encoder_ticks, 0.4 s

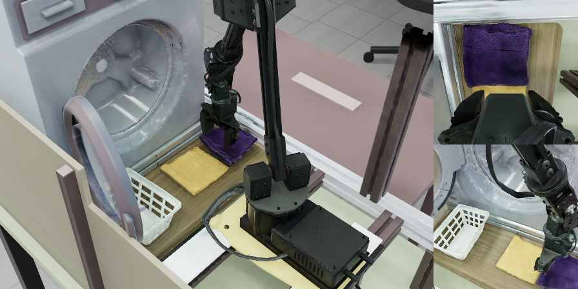R joints -27 19 39 4 32 60, 236 -115 73, 0 0 -100, -100 0 0, 54. Camera -330 465 805, 51 -52 -68, -71 -70 0
1746,2260,2486,2097,2410,2727,54

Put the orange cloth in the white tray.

1830,2224,2589,2092,2355,2795,51
